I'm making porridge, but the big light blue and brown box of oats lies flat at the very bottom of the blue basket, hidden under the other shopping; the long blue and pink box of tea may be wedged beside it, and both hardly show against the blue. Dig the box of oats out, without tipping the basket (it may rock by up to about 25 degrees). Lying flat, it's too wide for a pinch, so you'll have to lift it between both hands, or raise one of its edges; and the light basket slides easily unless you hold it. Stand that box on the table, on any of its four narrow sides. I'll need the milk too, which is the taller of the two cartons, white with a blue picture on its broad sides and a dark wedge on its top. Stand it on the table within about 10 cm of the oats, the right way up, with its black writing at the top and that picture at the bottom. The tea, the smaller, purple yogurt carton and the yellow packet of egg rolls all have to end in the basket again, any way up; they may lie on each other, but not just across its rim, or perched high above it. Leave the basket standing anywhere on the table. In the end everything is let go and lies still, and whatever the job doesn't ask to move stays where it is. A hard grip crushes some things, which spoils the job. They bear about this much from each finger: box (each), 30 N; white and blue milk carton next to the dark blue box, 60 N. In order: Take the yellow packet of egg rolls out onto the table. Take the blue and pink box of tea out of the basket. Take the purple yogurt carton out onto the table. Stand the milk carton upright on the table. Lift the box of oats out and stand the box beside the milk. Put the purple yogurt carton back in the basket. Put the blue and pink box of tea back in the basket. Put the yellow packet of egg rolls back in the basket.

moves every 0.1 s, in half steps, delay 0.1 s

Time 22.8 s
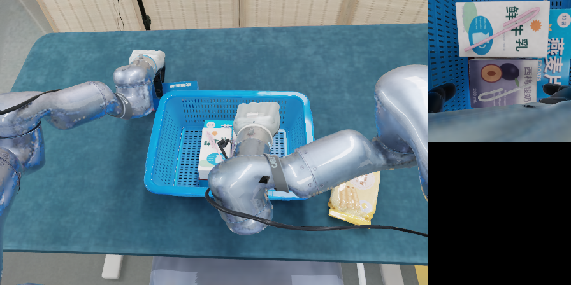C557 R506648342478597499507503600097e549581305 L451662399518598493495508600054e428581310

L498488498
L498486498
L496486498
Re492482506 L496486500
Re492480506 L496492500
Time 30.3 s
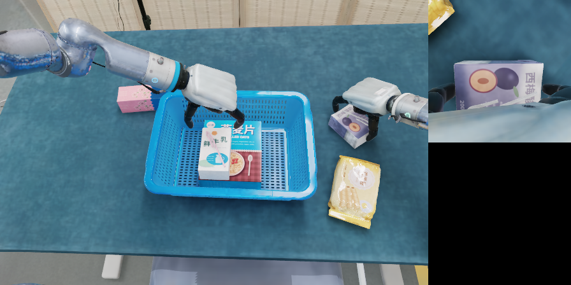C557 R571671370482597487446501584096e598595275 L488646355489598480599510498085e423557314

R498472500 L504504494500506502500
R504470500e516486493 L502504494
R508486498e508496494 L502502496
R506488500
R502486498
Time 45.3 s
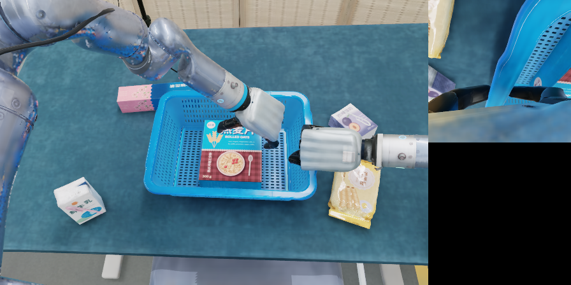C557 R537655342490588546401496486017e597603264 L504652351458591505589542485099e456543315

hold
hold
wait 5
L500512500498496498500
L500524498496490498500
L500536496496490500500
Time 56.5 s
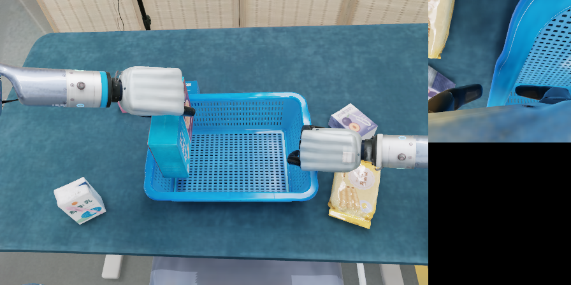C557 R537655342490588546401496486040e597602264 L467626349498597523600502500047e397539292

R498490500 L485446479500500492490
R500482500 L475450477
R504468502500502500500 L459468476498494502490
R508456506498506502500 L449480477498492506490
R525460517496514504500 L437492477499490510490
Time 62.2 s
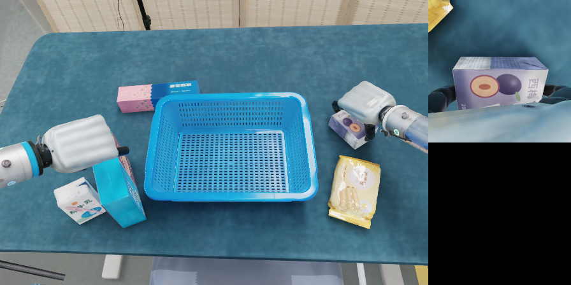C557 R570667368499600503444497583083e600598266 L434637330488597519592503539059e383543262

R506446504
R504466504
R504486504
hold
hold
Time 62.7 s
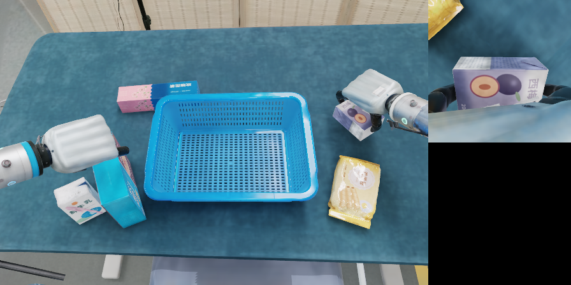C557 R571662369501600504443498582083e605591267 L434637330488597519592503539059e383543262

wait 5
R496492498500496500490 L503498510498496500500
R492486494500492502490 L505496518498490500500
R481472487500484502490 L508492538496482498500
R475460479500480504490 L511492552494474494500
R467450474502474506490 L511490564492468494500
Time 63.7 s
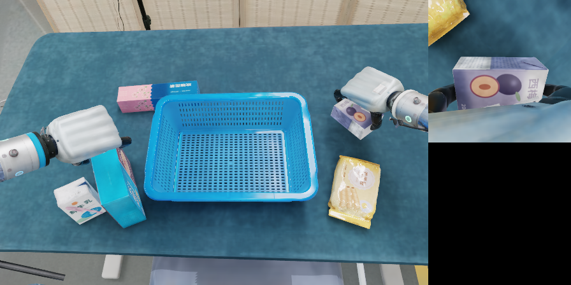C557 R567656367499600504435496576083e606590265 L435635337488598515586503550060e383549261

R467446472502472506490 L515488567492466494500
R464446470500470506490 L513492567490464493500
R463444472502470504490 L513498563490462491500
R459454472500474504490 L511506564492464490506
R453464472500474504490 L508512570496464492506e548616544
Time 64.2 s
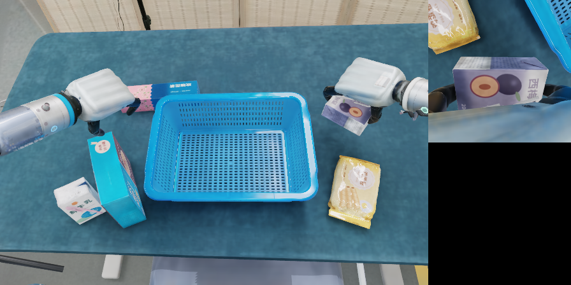C557 R558643360494600506419492558083e608588263 L439634353492600504567502574061e385576261

R445478473500478500490 L510518572496468492507e551584557
R435488473500482500490 L512518572498470494506
R431496473500482498490 L514522569497468490508
R433500475500484498490 L513524567498470492507
R433500475502484496490 L513530563496470492506e561538555
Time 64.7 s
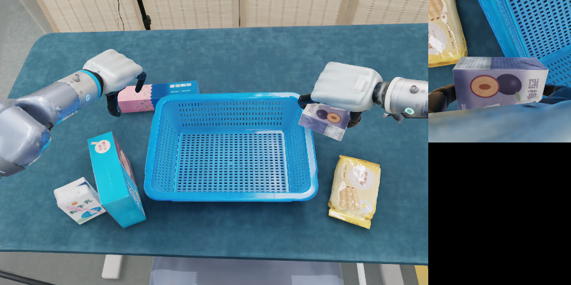C557 R543640353493600504410492544083e608586266 L441639371501600499543500590067e400597272

R433500475502484496490 L515534561496472492505e559528553
R433500477500484498490 L511536554498476494500
R433500477500486498490 L510536546498478494500
R435504475502484498490 L508534540496480494500
R437508473502482496490 L510532538496482496500e532498536
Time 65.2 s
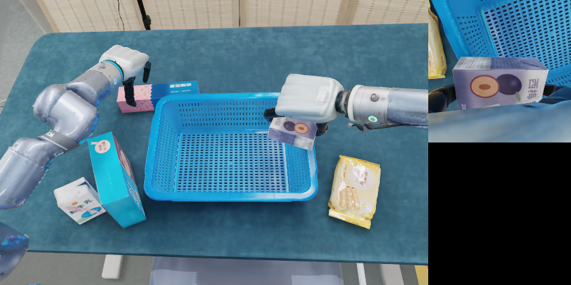C557 R526640347495600504405493531083e606585272 L444648384509600497521501598069e413604283

R445524475500482498490 L508528534498484496500e524492535
R449534475500478498490 L506526530498490500500
R454548470496478498490 L507522526498490498500
R452550470494476500490 L509520524498490498500
R456554470494478500490 L507516522500490498500e515488525
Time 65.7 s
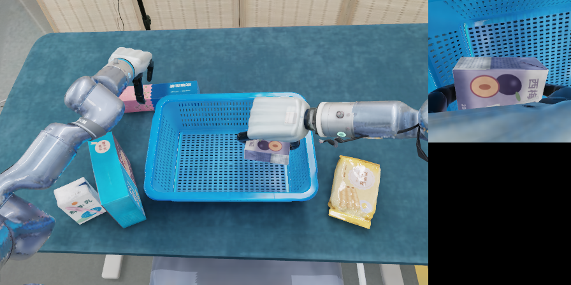C557 R514649341496600504401496513083e600591276 L445655391513599496509503600069e420603290

R461554472496480500490 L507516520500492498500e509484526
R469554478496486500490 L503514518498494502500
R477554483496490502490 L505512516498494500500
R488550491496494502490 L505510514500494498500
R494546490 L505510512
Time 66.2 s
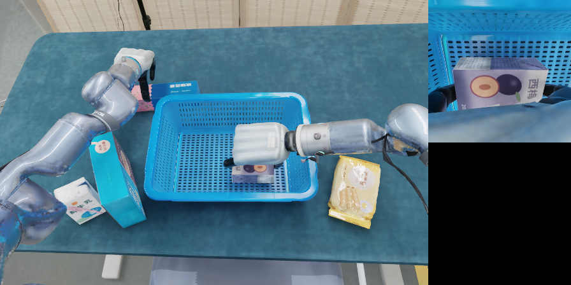C557 R508663337496600502400496502083e591599278 L445658395516599496502504600069e424601295

R496538494 L504510510498496500500e505484518
R496536494 L504508510498496500500e503480522
R498524496 L501506510500498502500
R498514496 L500506508500496500500
R496504498500500500523 L504504504
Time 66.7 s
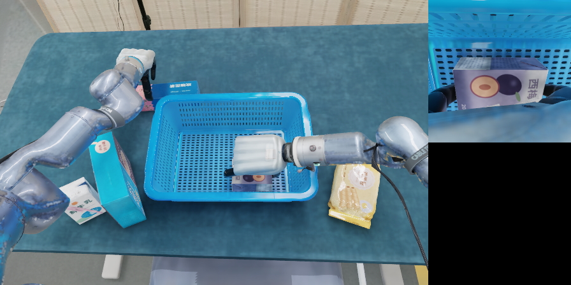C557 R507670337495600501400495502083e587603278 L446660397517598496498504600069e425599297

R498502496500500500523 L504500502
R500502496500500500519
R502504496498500498505e504494506
R500504496e502492506
hold
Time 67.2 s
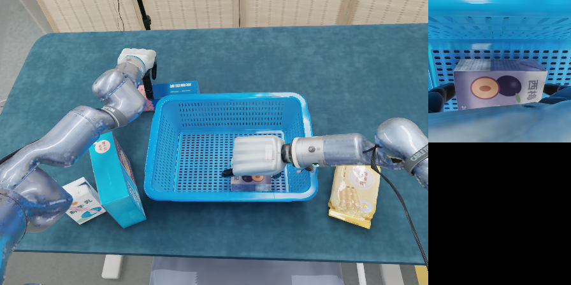C557 R507670336496600501400496502096e588603278 L446660397517598496497504600069e426599298

hold
R500484500
R500472500
R502470502 Le490488506
R502486500 Le490486508
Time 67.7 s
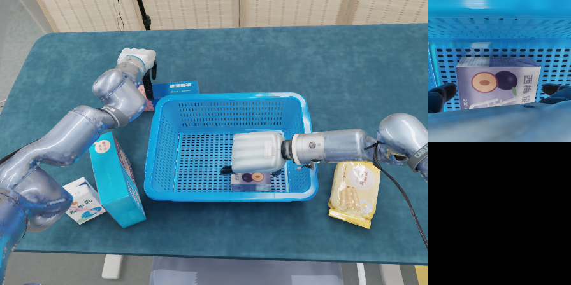C557 R507666336495600500400495502096e589601278 L447660397518598496497504600069e426599298

R502488502
R502488500
R502484502
R502486500
R502486500
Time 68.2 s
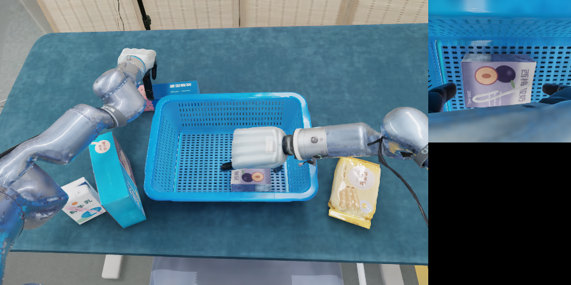C557 R507662336496600500400496502096e591599279 L446660397517598496497504600069e425597299

R500488500
R500492502 Le492488508
Le492488506
hold
hold
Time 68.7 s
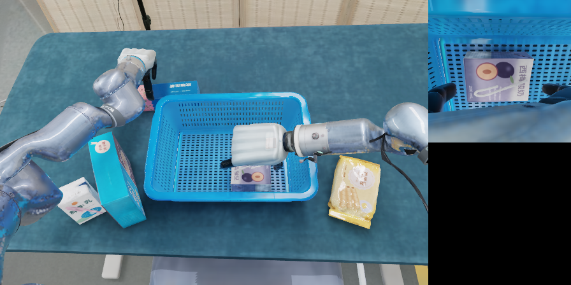C557 R507660336496600500400496502096e592597279 L446660397516599496498504600069e424596299

hold
hold
hold
hold
hold
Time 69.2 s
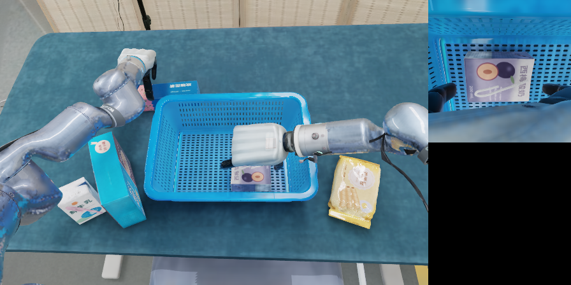C557 R507660336496600501400496502096e592597279 L446660397517599496497504600069e424596299

L500510500
L500518500
L502532498
L504540500
L504536498
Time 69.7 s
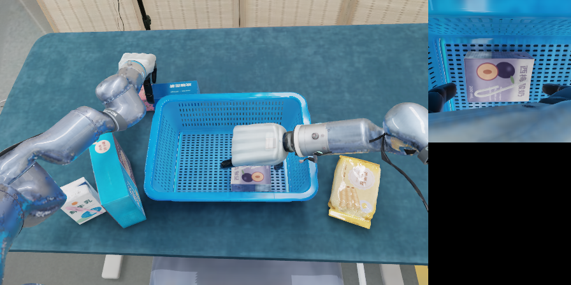C557 R507660336496600500400496502096e592597279 L446666397517598496497505600069e426597299

L504524500e508496506
L504510502500500500460e502492508
L500502502500502502460
L502498500500502500460
L502498500500500500460
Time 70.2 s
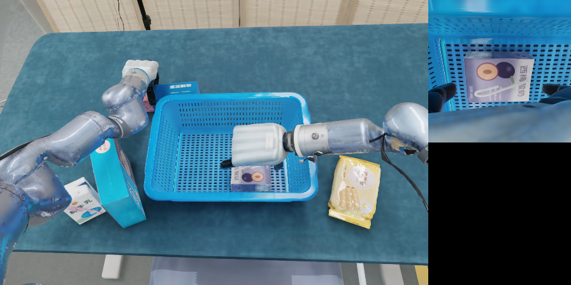C557 R507660336496600500400496502096e592597279 L446669397517598496497505600047e427597300

L502500500500500500460
L500500500500500500460
L502478502
L502460502
L500450502
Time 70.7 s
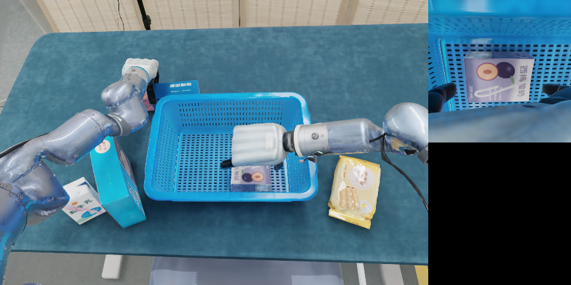C557 R507660336496600500400496502096e592597279 L447665397517598496498504600047e426596300

L494452498
L494472498
L496492498
L496502496
hold
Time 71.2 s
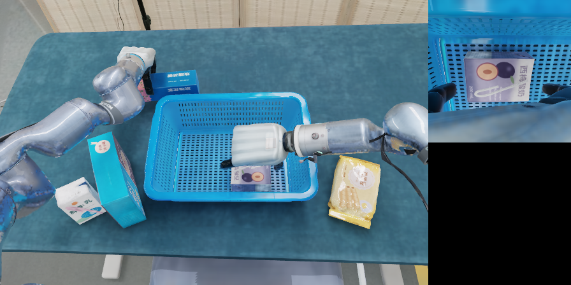C557 R507660336496600500400496502096e593597279 L446659397517598496497505600047e423594301

hold
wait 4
R506492498 L506494500
R510484497502504500500 L510488497
R520468495502508498500 L524470495
R528458495502512496500 L538458494500502500490
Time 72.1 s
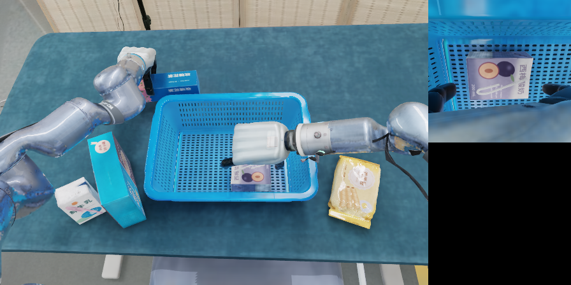C557 R508657335496600500400496504096e596594278 L448657396516599495496505600047e423593301

R536448496504514496500 L548448494
R542446494506516494500 L548444494
R550458493504514496500 L548442494500502500490
R556470495504510496500 L550442491
R566486495500510500500 L549448485500504500490
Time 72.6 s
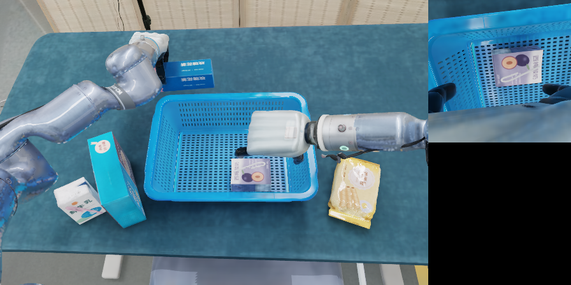C557 R519645333499600502401499516096e606585272 L459644393516598495498506600047e425589305

R570494494500508504500 L549454481e511474519
R576504490498508504500 L547468470e511482513
R574504488496508504500 L546480460498502500490
R572504488496508504500 L546492450498504500490
R572504488498508506500 L547496446498504498490
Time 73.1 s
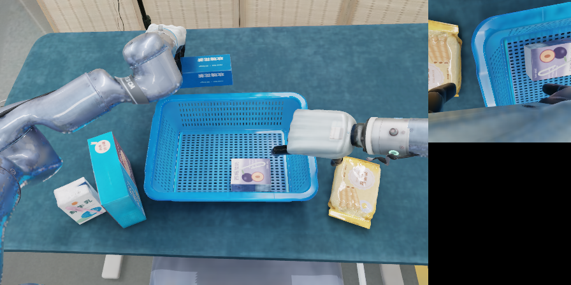C557 R536644331497600503402496522096e611585259 L471637385517598493500507600047e428586308

R572506488498508506505 L547500444
R572506488496508506505 L543498444498502500490
R566504491498506504500 L545498444
R562504491498506504500 L545500446498504500490
R552512489498506502500 L542514450
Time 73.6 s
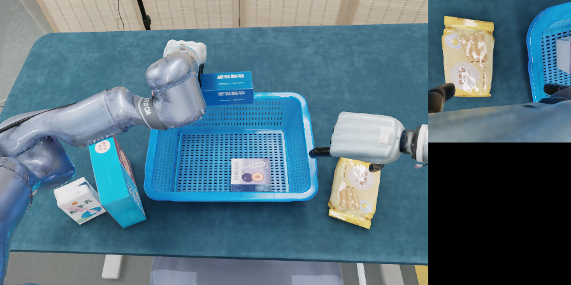C557 R553645329493600503404493527098e611587250 L482637370517598490503509600047e433589307

R544520490498506500500 L538524456e520504501
R530526490498506500500 L530540460498502500490e516504499
R522530491500506498500 L526550467
R514532491 L521560471500504502490
R510532492498504496500 L519564473
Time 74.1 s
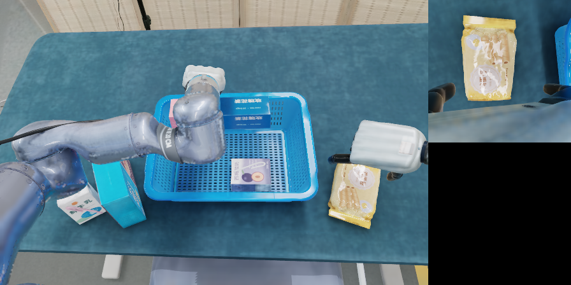C557 R561652328494600503405494531098e611589246 L490647361517598489505510599047e437592306

R506528494 L513562481e514504499
R506526496500504498500 L509558488498502502490e512494505
R506524496 L502550498
R506522494500504498500 L504548500
R506520496 L504542500
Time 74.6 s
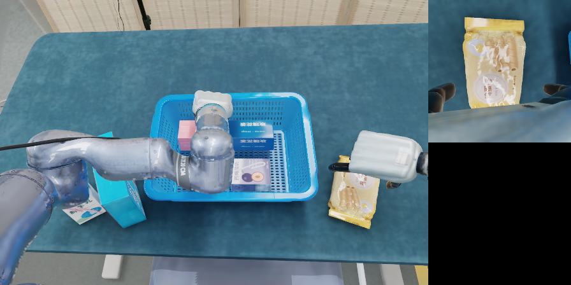C557 R562658327496600502406496534098e609592244 L491662358516598488506511599047e440595305

R506518496500502496500 L500540500e510494505
R504516496 L500526502e511484513
R504514496 L500514502
R504514496500502498500 L502504504502500500519
R504514496 L502502502502500500519
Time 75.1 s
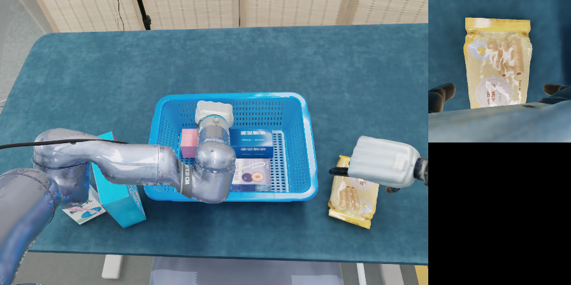C557 R563661326498600502406498535098e608593244 L491667358516598488505511599047e441594305

R502508498 L502500502502500500517e506486510
L502500502500500500506e507484512
L498482502
L498470502
L500468502
